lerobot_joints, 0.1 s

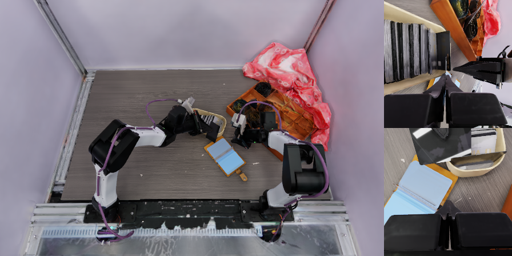R joints -1 88 38 -10 -50 -53, 298 -198 38, 32 76 -57, 91 -41 -2, 0. L joints -40 116 61 30 19 -54, 341 -94 73, 43 -81 -40, -22 -53 82, 0. Camera -158 -29 966, 49 1 -87, -1 -100 -2
{"right_j1.pos": -0.7, "right_j2.pos": 88.4, "right_j3.pos": 38.1, "right_j4.pos": -10.3, "right_j5.pos": -49.5, "right_j6.pos": -52.5, "right_grip.pos": 0, "left_j1.pos": -40.5, "left_j2.pos": 116.1, "left_j3.pos": 60.9, "left_j4.pos": 29.7, "left_j5.pos": 19.3, "left_j6.pos": -54.4, "left_grip.pos": 1}

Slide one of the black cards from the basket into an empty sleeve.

{"right_j1.pos": -0.7, "right_j2.pos": 88.4, "right_j3.pos": 38.0, "right_j4.pos": -10.2, "right_j5.pos": -49.4, "right_j6.pos": -52.5, "right_grip.pos": 0, "left_j1.pos": -40.6, "left_j2.pos": 110.6, "left_j3.pos": 63.8, "left_j4.pos": 21.2, "left_j5.pos": 19.3, "left_j6.pos": -54.4, "left_grip.pos": 0}
